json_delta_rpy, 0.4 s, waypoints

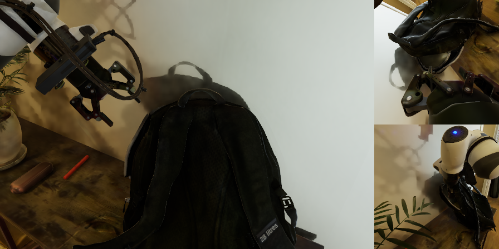R 670 25 286, 31 -54 -78, -52 58 -62, 85. Camera 261 -336 546, 79 38 -48, 45 -89 3

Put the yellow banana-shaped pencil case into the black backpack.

{"arm": {"position": {"x": -38.6, "y": 43.0, "z": 57.9}, "rotation": {"roll": -0.1, "pitch": 0.1, "yaw": -0.1}}}
